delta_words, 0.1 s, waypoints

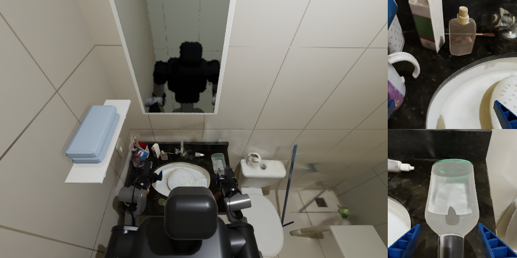R 204 1024 497, -8 54 83, 100 0 9, 62. L -249 1019 512, 12 59 80, 99 -1 -14, 101. Camera 1114, 1 76 65, 100 -1 0

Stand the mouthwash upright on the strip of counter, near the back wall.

R left 1 down 39 near 3 tipnear 7 cw 1 open 2
